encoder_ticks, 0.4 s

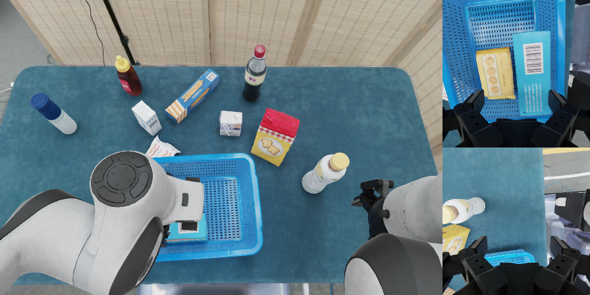R joints 1 -41 0 -153 0 112 44, 331 -247 326, 1 0 -100, -100 -2 -1, 85. L joints -4 -28 -19 -161 -11 135 27, 333 124 208, 3 1 -100, -100 -9 -3, 85. Camera 250 2 855, 36 3 -93, 12 -99 1
2056,1580,2046,308,2046,3325,2552,85,2002,1727,1835,211,1922,3589,2356,85

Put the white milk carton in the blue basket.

2056,1580,2046,308,2046,3325,2552,85,2056,1891,1889,334,1992,3607,2501,85
